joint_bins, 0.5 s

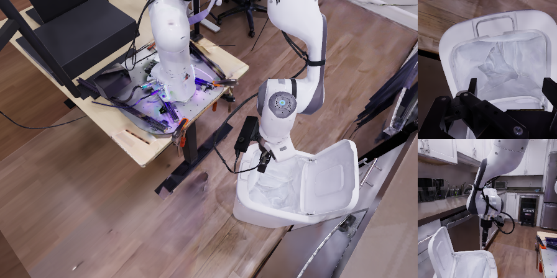R joints 54 36 -47 -139 73 153 -73, 466 -20 -174, 9 3 -100, -31 95 0, 87. Camera 516 -398 626, -30 34 -89, 75 66 0

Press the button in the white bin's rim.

done
